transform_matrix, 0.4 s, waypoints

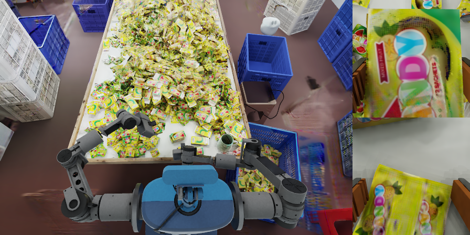R 408 -10 18, 62 5 -78, 9 -100 1, 56. L 475 164 162, 17 -47 -87, -94 -34 0, 55. Camera -123 40 1238, 54 -1 -84, -1 -100 0
right matrix: 0.777 0.087 0.624 0.408 0.073 -0.996 0.048 -0.010 0.625 0.008 -0.780 0.018; gripper: 0.056
left matrix: 0.293 -0.940 0.174 0.475 -0.815 -0.341 -0.468 0.164 0.499 -0.004 -0.866 0.162; gripper: 0.055

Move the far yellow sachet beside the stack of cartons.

right matrix: 0.772 0.140 0.620 0.410 0.127 -0.990 0.064 -0.011 0.622 0.029 -0.782 0.053; gripper: 0.055
left matrix: 0.293 -0.940 0.173 0.475 -0.815 -0.341 -0.468 0.164 0.499 -0.004 -0.866 0.162; gripper: 0.053
